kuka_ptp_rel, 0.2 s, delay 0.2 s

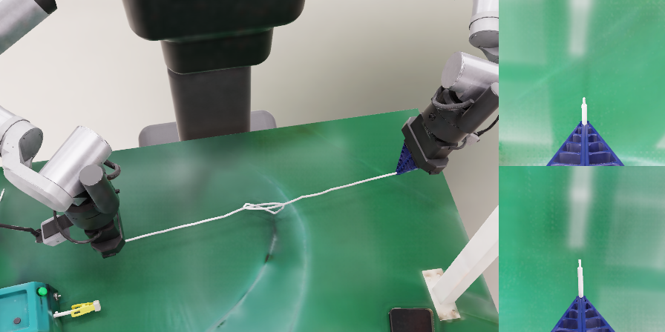R joints -42 -66 43 -113 -71 84 44, 316 -243 84, 0 1 -100, -99 -12 0, 2. L joints 5 77 -6 -112 88 69 -23, 255 335 78, 3 -27 -96, 99 11 0, 2. Camera 804 -78 1123, -50 9 -86, 17 99 0

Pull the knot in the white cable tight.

R: PTP_REL {A1 -0.33, A2 3.84, A3 2.02, A4 4.54, A5 2.63, A6 -1.81, A7 -1.02}
R: GRIP(0.0)
L: PTP_REL {A1 -3.83, A2 -3.90, A3 -3.89, A4 3.82, A5 -3.02, A6 -0.20, A7 0.51}
L: GRIP(0.0)
